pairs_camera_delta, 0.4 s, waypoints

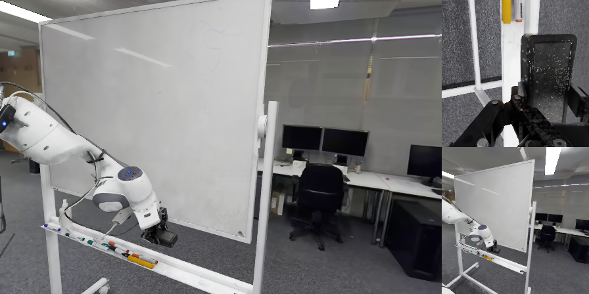R -237 349 903, 13 79 60, 35 -60 72, 49. Camera 713, 5 -98 -17

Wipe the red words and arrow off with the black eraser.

position x=+22 y=+108 z=+49 rotation rx=-9.4 ry=-0.6 rz=+3.5 grip=-39
